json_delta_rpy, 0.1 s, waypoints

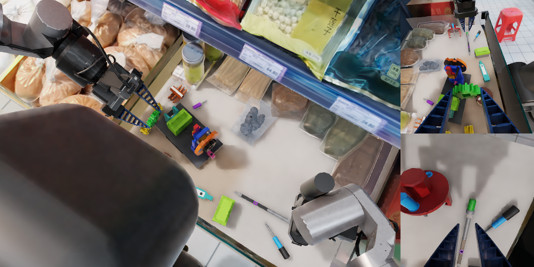R 287 -282 57, 6 -2 -100, -96 -26 -5, 25. L 284 137 204, 3 -83 -56, -100 0 -5, 43. Camera 112 -112 886, 28 18 -94, 54 -84 0

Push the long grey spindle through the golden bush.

{"right": {"position": {"x": -1.0, "y": -24.4, "z": -16.0}, "rotation": {"roll": -0.1, "pitch": 2.8, "yaw": -12.0}, "grip": 0.24}, "left": {"position": {"x": 0.0, "y": -0.3, "z": -0.1}, "rotation": {"roll": -0.1, "pitch": -0.1, "yaw": -0.1}, "grip": 0.00}}
